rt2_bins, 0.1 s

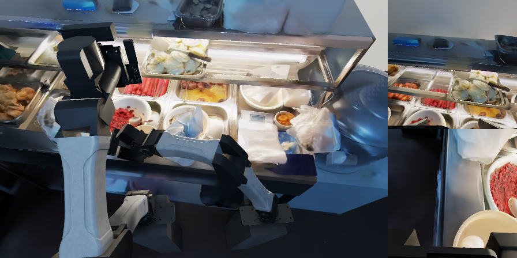R 237 278 64, 29 59 -76, 96 -18 22, 33. L 285 224 472, 98 -1 -21, 0 -100 2, 74. Camera -164 47 842, 55 -1 -83, -4 -100 -2

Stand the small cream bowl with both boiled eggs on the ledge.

0 128 128 125 127 127 129 147 128 128 128 128 128 128 0
